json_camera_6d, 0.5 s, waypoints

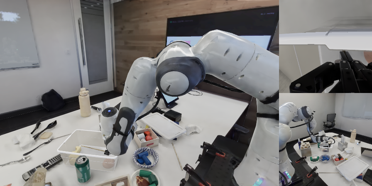R -171 355 842, -9 79 61, -24 57 -78, 3. Camera 657, 3 -94 -35
{"arm": {"position": [-0.171, 0.355, 0.842], "rotation": [0.968, 0.213, -0.134, -0.235, 0.574, -0.785], "gripper": 0.003}}

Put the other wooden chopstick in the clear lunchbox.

{"arm": {"position": [-0.180, 0.355, 0.844], "rotation": [0.964, 0.239, -0.120, -0.237, 0.558, -0.796], "gripper": 0.020}}
